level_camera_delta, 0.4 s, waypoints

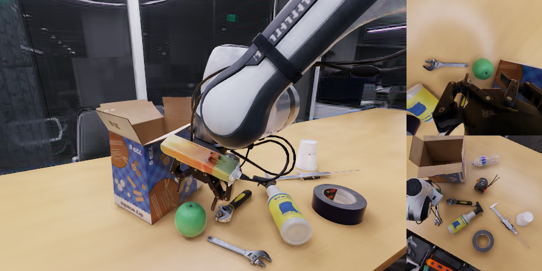R -24 302 444, -23 97 11, -88 -26 41, 89. Camera 400, -1 30 95, 100 2 0

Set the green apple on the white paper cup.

R482568509500500500499
